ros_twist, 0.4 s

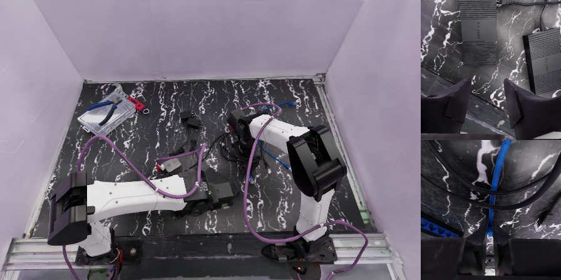R 267 -155 20, -3 -1 -100, 29 -96 0, 7. L 132 57 102, 49 29 -82, 56 -83 5, 48. Camera -117 -14 843, 53 -1 -84, -2 -100 0

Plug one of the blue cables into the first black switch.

right_twist: {linear: {x: 0.012, y: 0.026, z: 0.037}, angular: {x: 0.04, y: 0.19, z: -0.53}}
right_gripper: {position: 0.000}
left_twist: {linear: {x: 0.058, y: -0.070, z: -0.006}, angular: {x: -0.70, y: -0.22, z: -0.10}}
left_gripper: {position: 0.048}
